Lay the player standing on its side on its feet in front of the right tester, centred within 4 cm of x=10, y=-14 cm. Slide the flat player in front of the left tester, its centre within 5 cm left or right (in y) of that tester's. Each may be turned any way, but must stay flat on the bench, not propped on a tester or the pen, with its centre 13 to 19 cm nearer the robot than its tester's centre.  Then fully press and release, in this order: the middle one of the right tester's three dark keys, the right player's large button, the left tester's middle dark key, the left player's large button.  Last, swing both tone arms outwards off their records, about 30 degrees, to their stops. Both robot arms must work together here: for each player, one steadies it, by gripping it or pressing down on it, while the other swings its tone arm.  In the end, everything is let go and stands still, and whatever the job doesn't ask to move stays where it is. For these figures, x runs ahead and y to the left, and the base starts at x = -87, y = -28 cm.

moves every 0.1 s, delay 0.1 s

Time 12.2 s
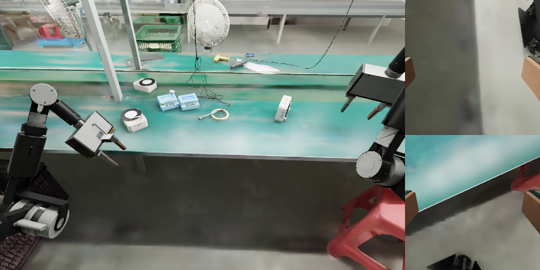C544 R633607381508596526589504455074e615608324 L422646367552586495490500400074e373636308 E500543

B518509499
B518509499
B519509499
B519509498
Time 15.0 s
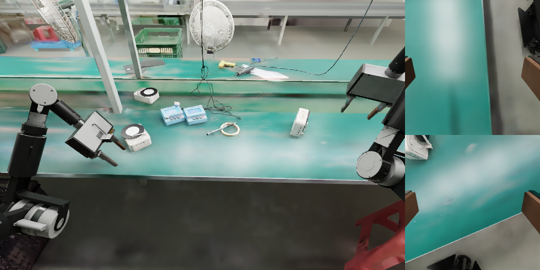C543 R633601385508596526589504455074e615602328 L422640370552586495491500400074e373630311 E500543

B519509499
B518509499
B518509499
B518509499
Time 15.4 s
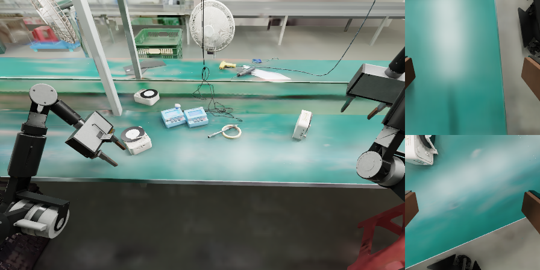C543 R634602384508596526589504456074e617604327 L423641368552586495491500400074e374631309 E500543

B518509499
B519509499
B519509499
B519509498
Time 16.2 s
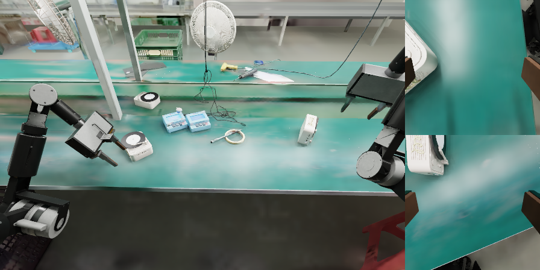C543 R633599386508596526589504455074e616600329 L423638373552586495490500400074e373628313 E500543

B518509498
B518509499
B519509499
B519509499
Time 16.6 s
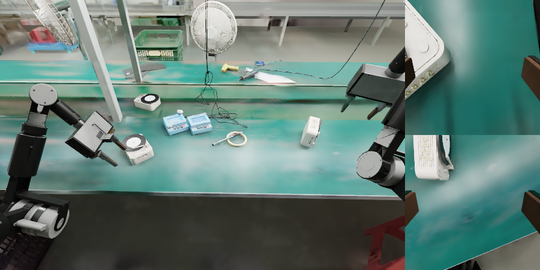C543 R631598385508596526589504456074e613600328 L420637370552586495491500400074e371627310 E500543

B519509499
B519509499
B518509498
B518509498
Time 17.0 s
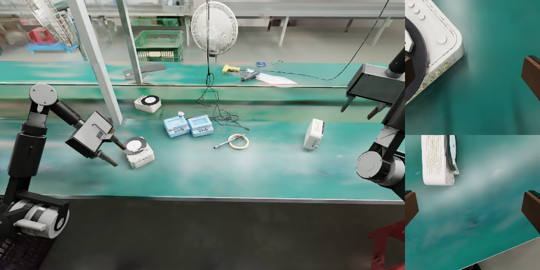C543 R632600386508596526589504455074e615601329 L422639371552586495491500400074e373629311 E500543

B518509499
B518509499
B518509499
B519509499
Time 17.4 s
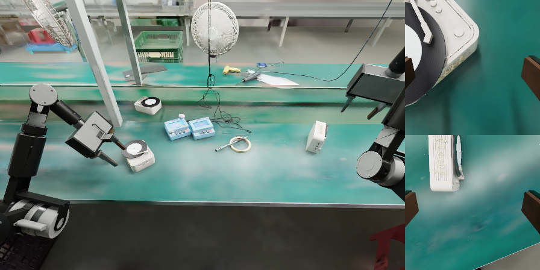C543 R631602383508596526589504455074e613604326 L420641368552586495491500400074e371631309 E500543

B519509499
B519509498
B519509498
B518509499
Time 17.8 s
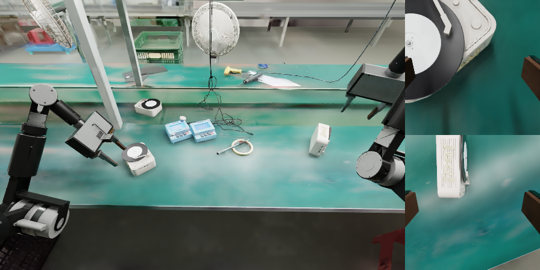C543 R632601389508596526590504457074e615602331 L421640370552586496493500400074e373630309 E500543

B518509499
B518509499
B518509499
B518509499
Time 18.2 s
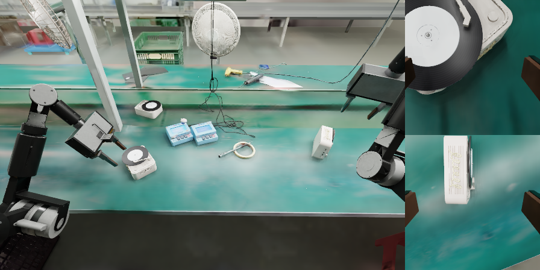C543 R634602384508596526589504455074e616603327 L423641371552586495490500401074e374631312 E500543

B519509498
B519509498
B519509499
B519509499
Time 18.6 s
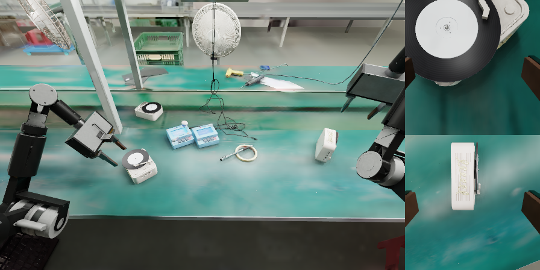C542 R632605390508596526589504456074e615606332 L421644374552586495491500400074e372634314 E500543

B514507499
B509505499
B505503499
hold
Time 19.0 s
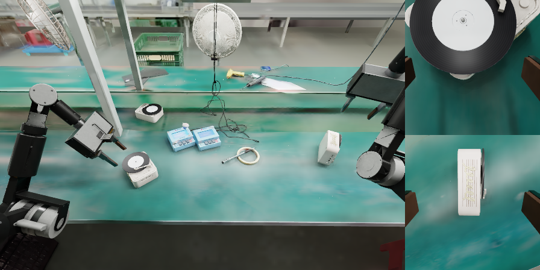C543 R633602387508596526590504456074e616603330 L423641371552586496491500400074e374631311 E500543

hold
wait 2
R502528506497500500500e499515494
R503585515491500500500e496542480
R500598511490500501500e495546476
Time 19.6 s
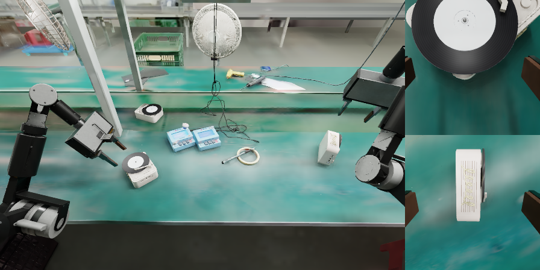C543 R634606389508597524590503456074e616606329 L423641371552586496491500400074e374631311 E500543

R498550500494500501500e498523487
R499509498
hold
hold
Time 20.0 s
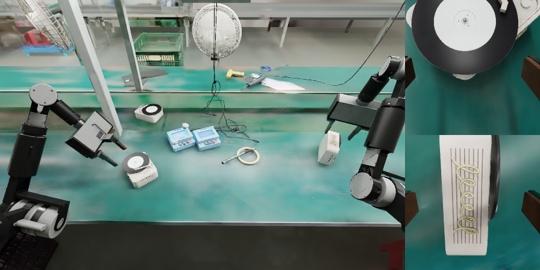C543 R634631392508599515590500456074e615617323 L423641371552586496491500400074e374631311 E500543

hold
R500502500 L498501500500498500500
R500504501 L496503499500496500500
R501508502 L496508499500496501500
R501510502 L496512499500496501500
R500509501 L496511498500496500500
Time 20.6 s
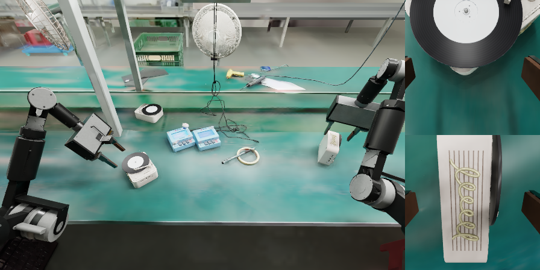C543 R634633392508598516590500456074e615618322 L421643371551586498496500400074e373633309 E500543

R500508501 L499510499
R500508501 L501510500
R500508501 L502510499500499500500
R500507501 L502509499
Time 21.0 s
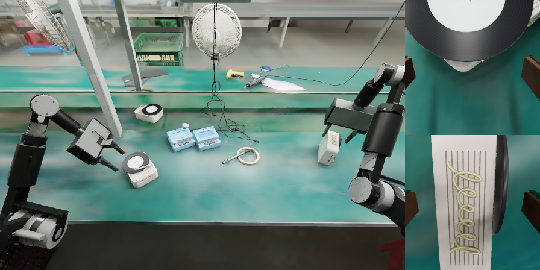C543 R634637393508598516590500456074e615620321 L421647370551586500499500400074e373636306 E500543

R500506501 L501508499
R500505500 L501506500
R500504500 L502505500
R500504501 L502505500
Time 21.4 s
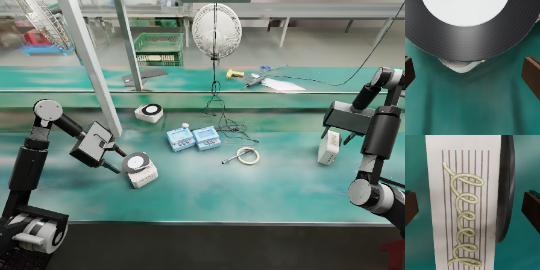C543 R634639393508598515590500456074e615621320 L421651370551586501500500400074e373638304 E500543

R500504500 L502505500
R500503500 L502504500
R501502501 L502504500
R500502500 L502503499
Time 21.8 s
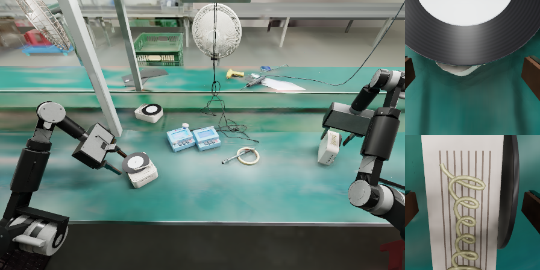C543 R634641394508598516590500456074e615622320 L422653370551586501500500400074e374638303 E500543

R500502500 L502503499
R500502500 L501503500
R500502500 L501502500
R500502500 L501502500
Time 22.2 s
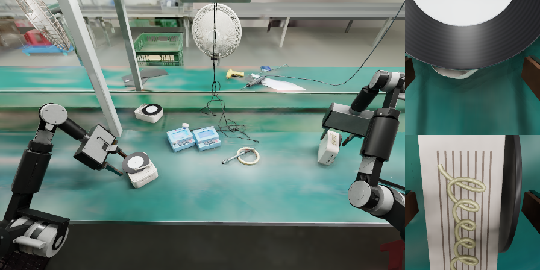C543 R635642394508598515590500456074e615622320 L423654370551586500500500400074e374639303 E500543

R500502500 L501502500
L501502500
R500501500 L501502500
R500502500 L501502500
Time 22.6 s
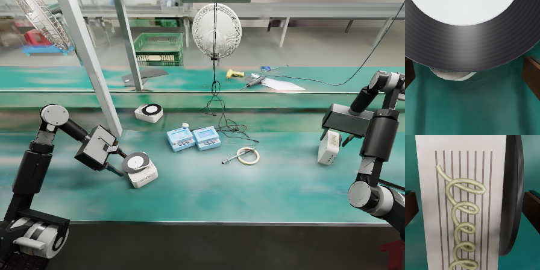C543 R635642394508598515590500456074e615623320 L423655370551586501500500400074e374639302 E500543

L502502500
R500502500 L502502500
R500502501
L501502500
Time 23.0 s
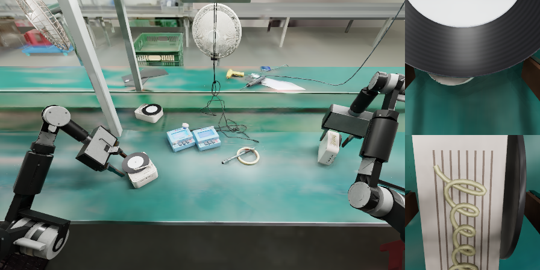C543 R635643394508598515590500456074e614623319 L424656370551586500500500400074e375640302 E500543

R500501500 L501502500
L501501500
hold
hold
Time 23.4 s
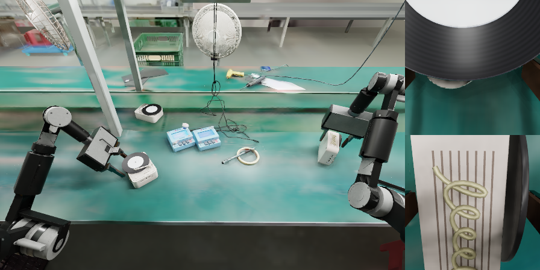C543 R635644394508599515590500456074e614623319 L424657370551586500500500400074e375640302 E500543

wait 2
R500501500501500500492 L503500499
R500500500501500500492 L506501499
R500500500500500500485 L510501501499501500500
R500500500500500500485 L513500502499503500500
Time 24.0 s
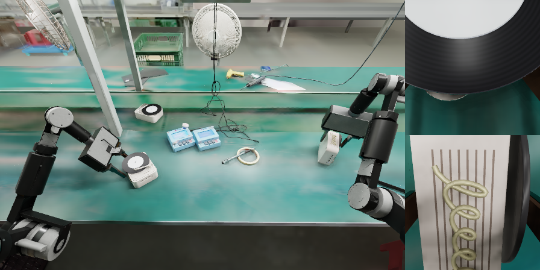C543 R635644394508598516590500456068e614623319 L426657370551586500500501400074e375640302 E500543

R500500500500500500485 L512499502500504500500
R500500500500500500485 L512499502500506500500
R500500500500500500485 L513499503500508500500
R500500500500500500485 L513499504500508499500
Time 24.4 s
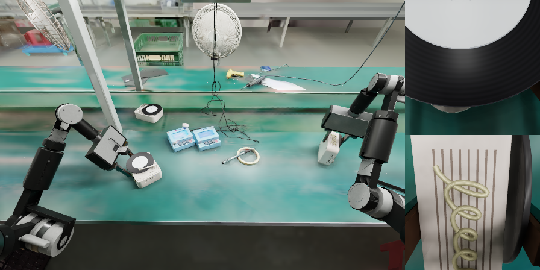C543 R635644394508598516590500456049e614623319 L432657371551586495492500400075e378638305 E500543

R500500500500500500492 L508499503500505499500
R500500500500500500492 L508499502500505500500
R500500500500500500492 L512499503500508500500
L513499504500510500500
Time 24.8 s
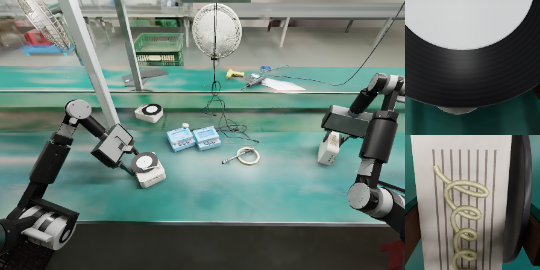C543 R635644394508598516590500456049e614623319 L436657372551586490482499402075e380634309 E500543

L508499503500506500500
L508498503501505500500
L512499504501508500500
L513499504501509500500
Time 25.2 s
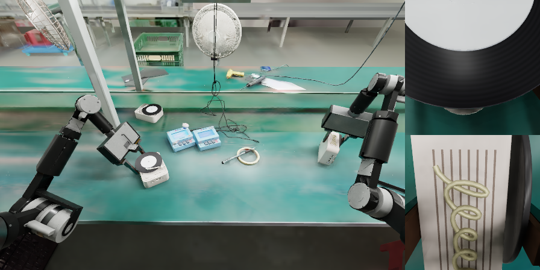C543 R635644394508598516590500455049e614623319 L441657374549586485470500404075e382630313 E500543

L508498503501505500500
L508498503503505501500
L512499504504508501500
L513498504504508500500
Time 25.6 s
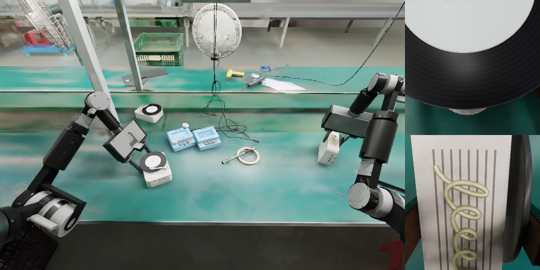C543 R635644394508598516590500455049e614623319 L445657375547587483460503408075e385627316 E500543

L507498502503504500500
L508499502502503500500
L512499502502504500500
L513498502502504500500
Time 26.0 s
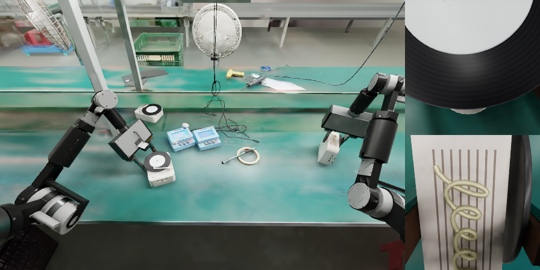C543 R635644394508598516590500455049e614623319 L449657376545587483453507412075e387625318 E500543

L508499502501503500500
L509500501499501500500
L513500501497501500500
L513500501496501500500
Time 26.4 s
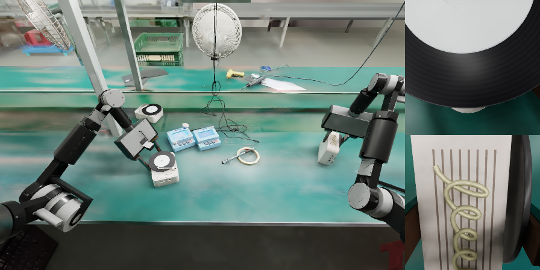C543 R635644394508598516590500455049e614623319 L454657377545587481450507414075e391623320 E500543

L508499501
L508500500497500500500
L512501500495500500500
R500499500 L509499501497500500500
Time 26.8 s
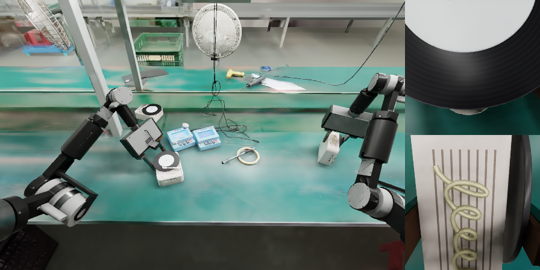C543 R635644394508598516590500455049e614623319 L458657377544586476450502414075e394619322 E500543

L503499501
R500496500 L497496503e493492505
R500493500 L493493505e490489507
R497486499500498500490 L489483507
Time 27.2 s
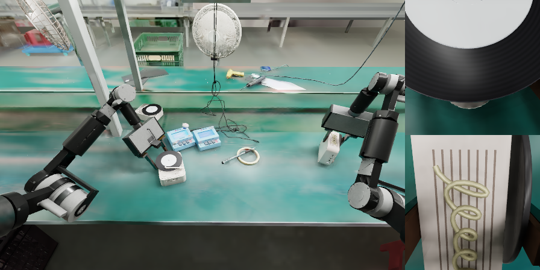C543 R635643394508598516590500456049e614623319 L459656378545586474449500414075e394616324 E500543

R494480498500496500490 L488474507
R493477499501495500490 L491468506
R491475498501494500490 L493465505
R493481498500495500490 L495473504
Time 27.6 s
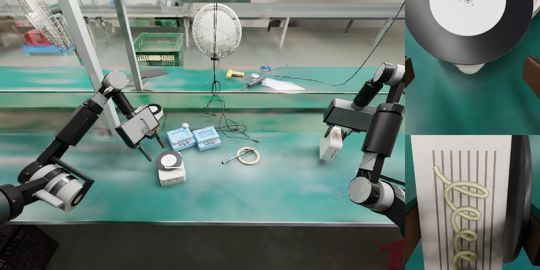C543 R632636393507598516592500460049e614620321 L455647380544586474449500414075e392610327 E500543

R495487499500497500490 L498482503
R498494500 L499492502
L500498501
hold
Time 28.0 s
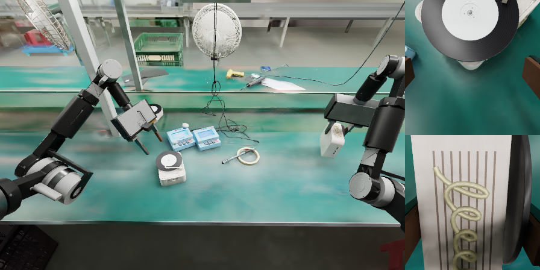C543 R630630392506598517594500465049e614617323 L454639382544586474449500414075e392606329 E500543

hold
R496498502501497498490e498501500
R485496509504489495490e495503498
R468493516508479492490e491507496
R451491520510469488490e487510494
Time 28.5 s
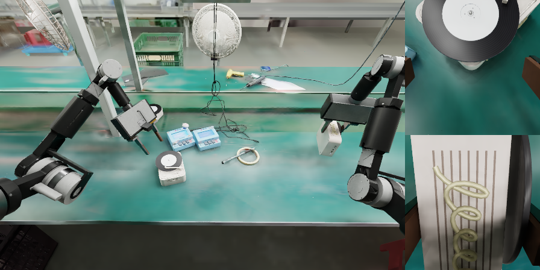C543 R627629394508598520596498473049e613618323 L454638382544586474449500414075e392606329 E500543

R433491521512461485490e484512493
R414491517513455483490e482515491
R397492507514450482490e481515490
R385495494514448481490e481516488
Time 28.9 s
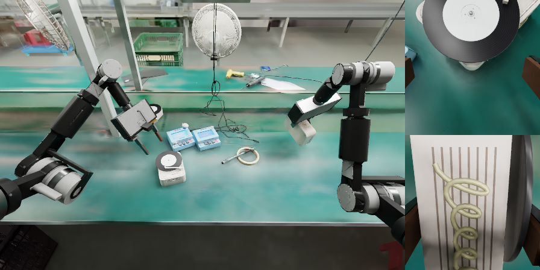C543 R592624403508588547588472537049e606624319 L454638382544586474450500414075e392606329 E500543

R378501479514447481490e481515488
R377506463513448483490e483514488
R386511449512451484490e485512489
R401513442511456486490e487511489
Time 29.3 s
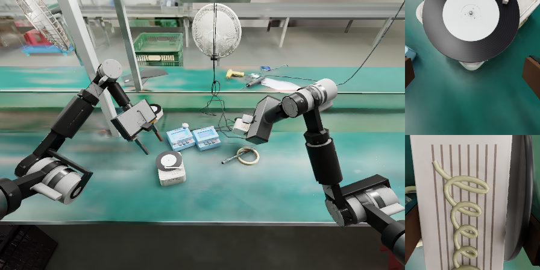C543 R538625391484576563525441577049e598630314 L454638382545586474450500414075e392606329 E500543

R420513444508464490490e488508491
R443511454506474493490e491506493
R469507471504485496490e496503496
R489503489501495499490e499501499
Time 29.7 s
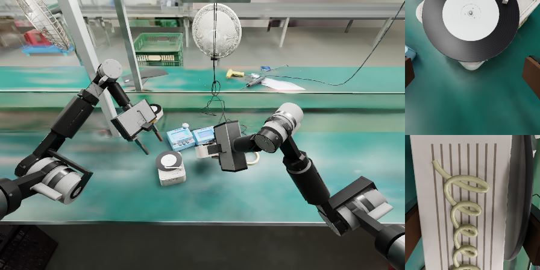C543 R509630371465572559481432571050e594634311 L454638382545586474450500414075e392606329 E500543

hold
hold
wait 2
R499502500502499500490
R497505501504498501490
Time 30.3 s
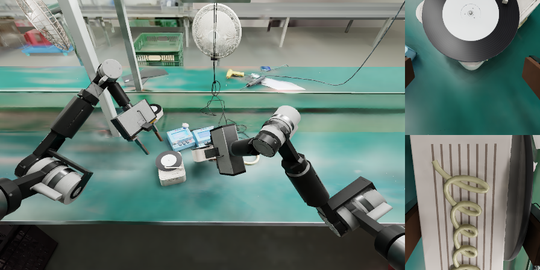C543 R506630368463572558477432569050e594634310 L454638382545586474450500414075e392606329 E500543

R497509501507498503490
R496512500510498503490e512522479
R497511499508498502490e509519481
R498510499506499502490
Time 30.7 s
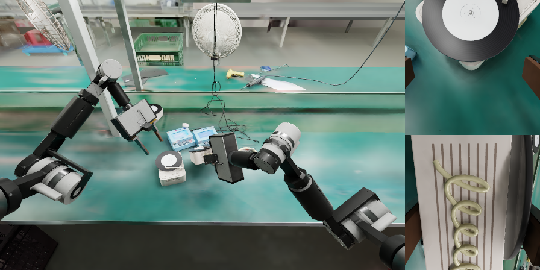C543 R504633369458563565478423560049e598640305 L454638382545586474450500414075e392606329 E500543

R498510500507499502490
R498510499507498503490
R499510499506499502490
R500508500504500501490
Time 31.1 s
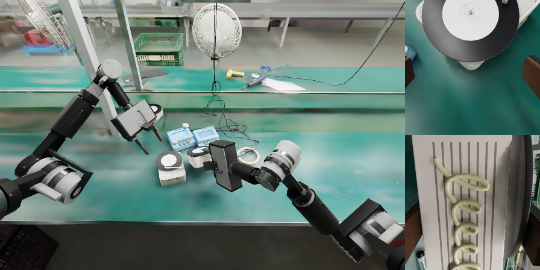C543 R503638369454553571480416550050e604647298 L454638382545586474450500414075e392606329 E500543

R499506500503499501490
R499506500503499501490
R500506500503500501490
R500506499502500501490
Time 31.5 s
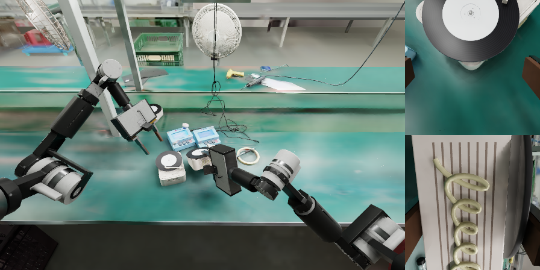C543 R502640369452549573481413545050e607649295 L454638382545586474450500414075e392606329 E500543

R499505499502499501490
R499504500
R500505500502500500490
R500504500
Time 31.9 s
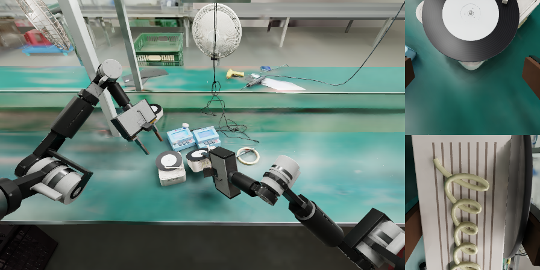C543 R502642369451545574482411542050e609651293 L454638382545586474450500414075e392606329 E500543

R500503500501500501490
R499502500
R500503500
R500502500501500500490
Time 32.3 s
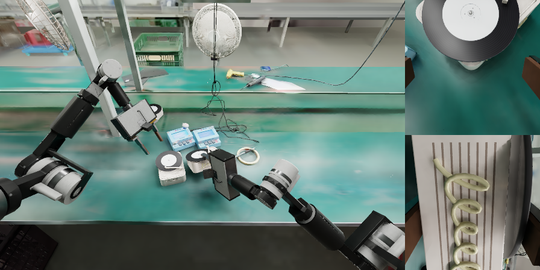C543 R501644369450543575483410540050e610652291 L454638382545586474450500414075e392606329 E500543

R500502500
R500502500
R500502500501500501490
R500502500
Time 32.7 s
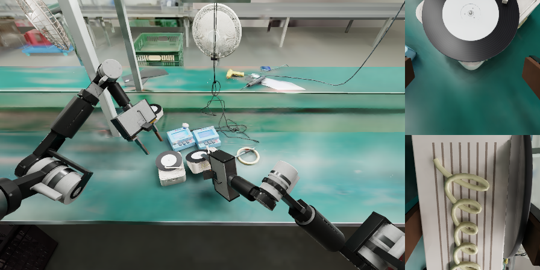C543 R501644369450542576483410539050e610652290 L454638382545586474450500414075e392606329 E500543

R500503500
R500503500
R500502500
R500502500501500500490
